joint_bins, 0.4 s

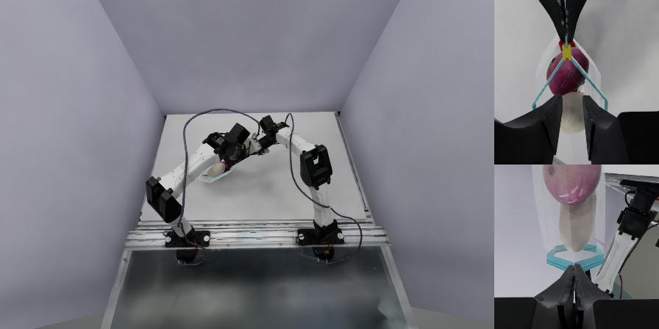R joints 26 127 107 -53 -57 85, 346 49 172, -24 82 -52, -81 -46 -36, 2. L joints -43 97 96 -65 -11 23, 302 93 208, 42 -14 -90, -83 -47 -31, 21. Camera -152 13 951, 50 1 -87, -1 -100 -2

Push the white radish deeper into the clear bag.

130 122 125 128 144 133 0 130 112 107 129 123 129 43
